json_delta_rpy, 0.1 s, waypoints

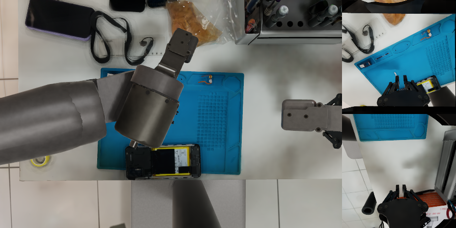R 290 -215 108, 1 5 -100, 100 -5 1, 10. L 315 97 51, 1 2 -100, -42 -91 -2, 13. Camera 306 60 618, -1 1 -100, -1 -100 -1

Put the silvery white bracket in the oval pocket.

{"right": {"position": {"x": 0.1, "y": -0.4, "z": 0.6}, "rotation": {"roll": 0.0, "pitch": 0.3, "yaw": -0.2}}, "left": {"position": {"x": -11.9, "y": 14.1, "z": -6.0}, "rotation": {"roll": -1.2, "pitch": 0.7, "yaw": 10.2}}}
